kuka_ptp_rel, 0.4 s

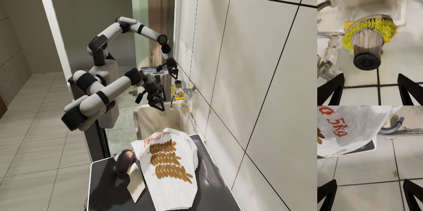R joints 32 102 94 -141 12 -44 -80, 356 -173 560, 55 0 -83, 0 100 0, 89. L joints -120 56 -112 -92 -33 -44 -30, 408 253 518, 35 5 -94, -13 99 0, 72. Camera 413 -985 1107, -8 82 -56, 100 10 0

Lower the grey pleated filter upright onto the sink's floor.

L: PTP_REL {A1 5.08, A2 -2.46, A3 -0.19, A4 1.46, A5 -3.43, A6 3.41, A7 2.89}
L: GRIP(72.0)
